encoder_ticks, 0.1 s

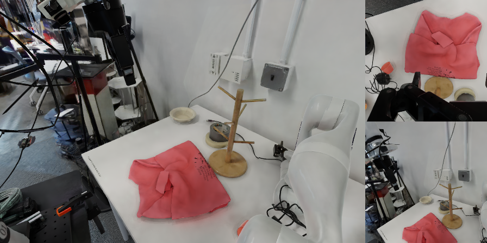R joints 1 -36 6 -139 -1 111 10, 398 39 439, 14 -8 -99, 7 99 -7, 87. Camera 292 -408 598, 43 73 -53, 86 -50 0
2058,1640,2114,465,2035,3315,2167,87

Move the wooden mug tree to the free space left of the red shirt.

2061,1660,2103,472,2036,3338,2141,54
